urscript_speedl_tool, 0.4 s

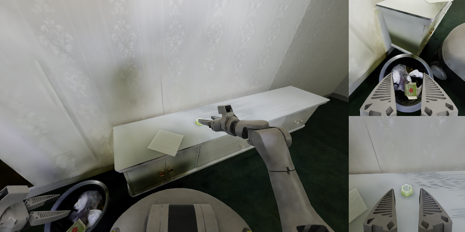R 193 471 610, -31 47 83, 94 0 35, 81. L -472 614 209, 33 81 48, 82 0 -57, 91. Base. Camera 989, 0 59 81, 100 0 0

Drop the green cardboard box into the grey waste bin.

halt
